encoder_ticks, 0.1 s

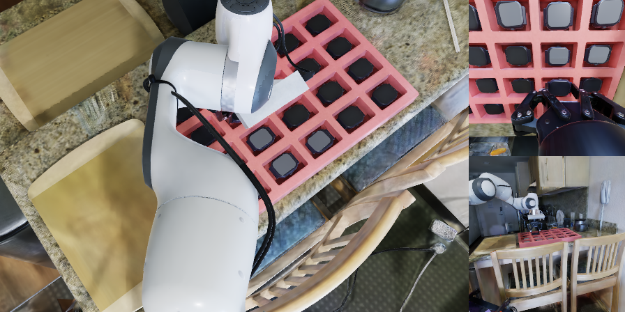R joints 3 34 -10 -78 7 112 -44, 715 -52 48, -1 1 -100, -57 82 1, 61. Camera 308 -38 848, 35 0 -94, 0 -100 0
2086,2432,1930,1158,2125,3321,1550,61

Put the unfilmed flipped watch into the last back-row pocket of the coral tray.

2084,2443,1934,1168,2125,3328,1537,51
